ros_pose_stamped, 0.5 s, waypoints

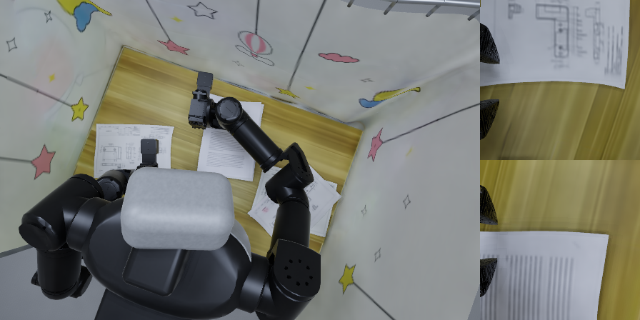R 327 109 53, -1 2 -100, 21 -98 -2, 37. L 120 189 55, 19 5 -98, 31 -95 1, 38. Camera 176 -77 1125, 7 2 -100, 33 -94 0
right_pose: {position: {x: 0.3273, y: 0.1085, z: 0.0532}, orientation: {x: -0.994, y: -0.107, z: 0.003, w: 0.012}}
right_gripper: {position: 0.0370}
left_pose: {position: {x: 0.1195, y: 0.1889, z: 0.0549}, orientation: {x: -0.983, y: -0.157, z: -0.100, w: 0.011}}
left_gripper: {position: 0.0381}

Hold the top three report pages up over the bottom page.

right_pose: {position: {x: 0.3276, y: 0.1135, z: 0.0496}, orientation: {x: -0.995, y: -0.098, z: 0.001, w: -0.001}}
right_gripper: {position: 0.0360}
left_pose: {position: {x: 0.1126, y: 0.1869, z: 0.0512}, orientation: {x: -0.984, y: -0.153, z: -0.091, w: 0.014}}
left_gripper: {position: 0.0369}
